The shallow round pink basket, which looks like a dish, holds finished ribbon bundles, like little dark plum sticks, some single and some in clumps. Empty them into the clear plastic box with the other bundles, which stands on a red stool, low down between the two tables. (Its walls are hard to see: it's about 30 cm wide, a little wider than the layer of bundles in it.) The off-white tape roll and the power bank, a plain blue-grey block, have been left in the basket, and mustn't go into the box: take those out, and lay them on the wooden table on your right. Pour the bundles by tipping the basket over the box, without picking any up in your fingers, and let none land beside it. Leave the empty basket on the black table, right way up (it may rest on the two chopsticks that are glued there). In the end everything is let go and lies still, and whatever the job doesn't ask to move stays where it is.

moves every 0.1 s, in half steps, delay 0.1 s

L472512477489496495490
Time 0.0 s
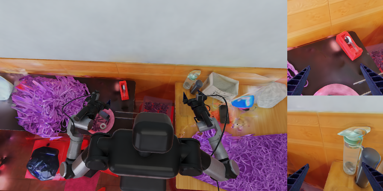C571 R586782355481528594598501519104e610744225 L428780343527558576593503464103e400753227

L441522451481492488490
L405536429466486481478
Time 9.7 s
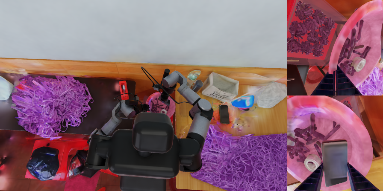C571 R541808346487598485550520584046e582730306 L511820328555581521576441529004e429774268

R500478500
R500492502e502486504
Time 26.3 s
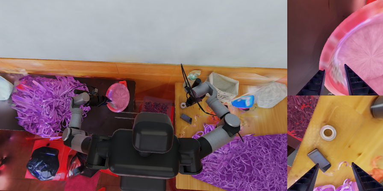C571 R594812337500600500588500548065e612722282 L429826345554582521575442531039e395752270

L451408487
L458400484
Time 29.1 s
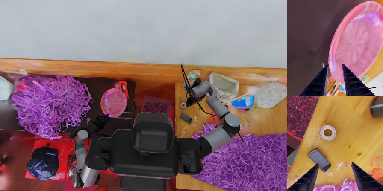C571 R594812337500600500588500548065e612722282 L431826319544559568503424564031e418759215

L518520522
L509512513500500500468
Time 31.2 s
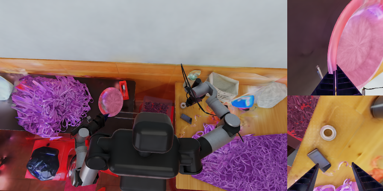C571 R594812337500600500588500548065e612722282 L431823321544559568502424564004e416758216

hold
hold
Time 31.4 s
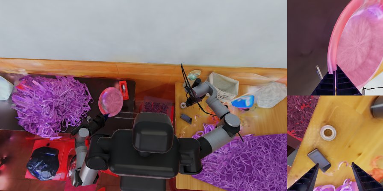C571 R594812337500600500588500548065e612722282 L431823321544559568502423564004e414757216

hold
L468494499495504513496
L438488498491508527496
L420486500486514548496
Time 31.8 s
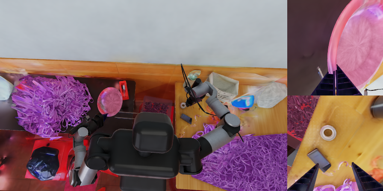C571 R594812337500600500588500548065e612722282 L424822321540565565511426567004e410755217

L419486498483518558496
L450508503488516547496
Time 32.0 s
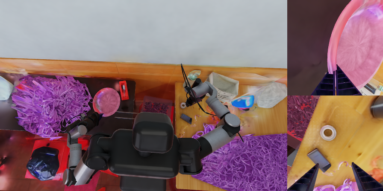C571 R594812337500600500588500548065e612722282 L415821321528577558531436570004e404751218

L476538502491512533496
L500542500493506515496
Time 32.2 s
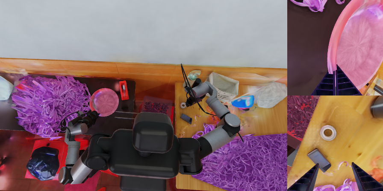C571 R594812337500600500588500548065e612722282 L412825321520581555542443570004e402751220

L502534500
L502522498500500500536
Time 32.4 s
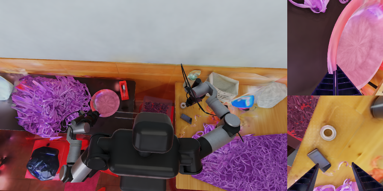C571 R594812337500600500588500548065e612722282 L412828321519582554544444570004e402752221

L500510498500500500536
L500504498498500500526
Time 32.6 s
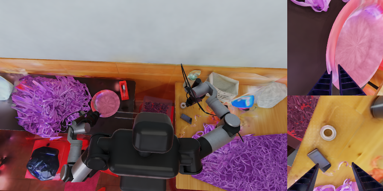C571 R594812337500600500588500548065e612722282 L412828321519582554544444570032e403752222

L502504498498500498507
L502504498
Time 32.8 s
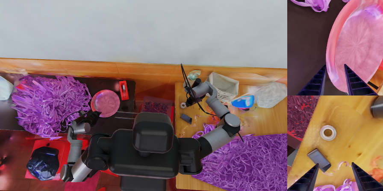C571 R594812337500600500588500548065e612722282 L412828321519582554544444570039e403752222

L500504496
hold
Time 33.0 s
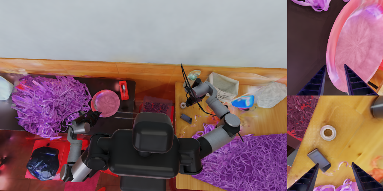C571 R594812337500600500588500548065e612722282 L412829321519582554544444570039e403752222

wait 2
L492470479
L486436459
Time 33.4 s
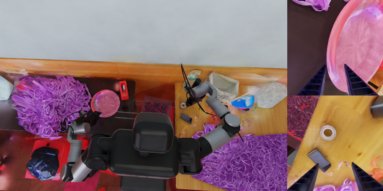C571 R594812337500600500588500548065e612722282 L412827319520582553543444571039e402750220

L480408456
L484396457
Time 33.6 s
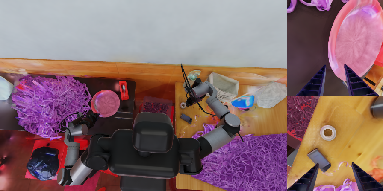C571 R594812337500600500588500548065e612722282 L410818314520582553543444571039e401744215

L487418471
L492444483
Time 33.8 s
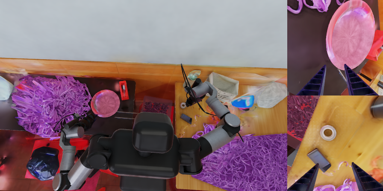C571 R594812337500600500588500548065e612722282 L409809311520582553543444570039e400739211

L495472492
L498492498
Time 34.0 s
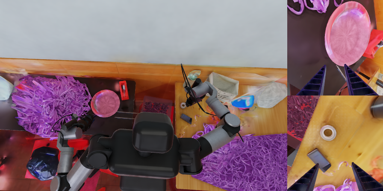C571 R594812337500600500588500548065e612722282 L408805310519582554544444570039e400737210

hold
hold
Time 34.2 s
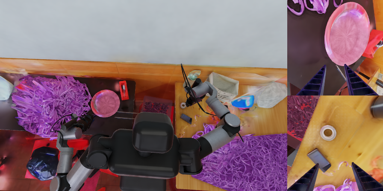C571 R594812337500600500588500548065e612722282 L408805310519582554544444570039e400737210

hold
hold
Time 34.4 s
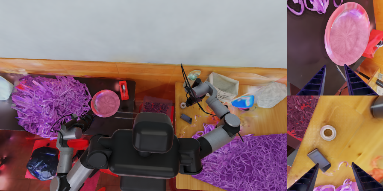C571 R594812337500600500588500548065e612722282 L408805310519582554544444570039e400737210

hold
hold
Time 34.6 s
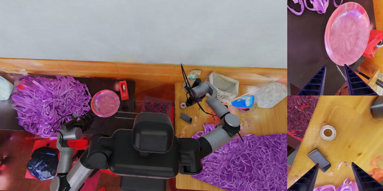C571 R594812337500600500588500548065e612722282 L408805310519582553544444570039e400736210

hold
hold
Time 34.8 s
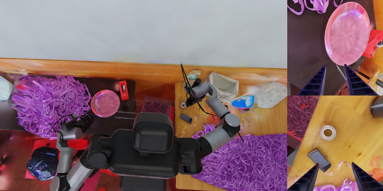C571 R594812337500600500588500548065e612722282 L408805310519582553544444570039e400736210

hold
hold
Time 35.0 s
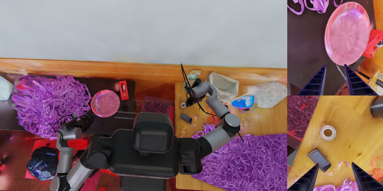C571 R594812337500600500588500548065e612722282 L408805310519582553544444570039e400736210

hold
hold
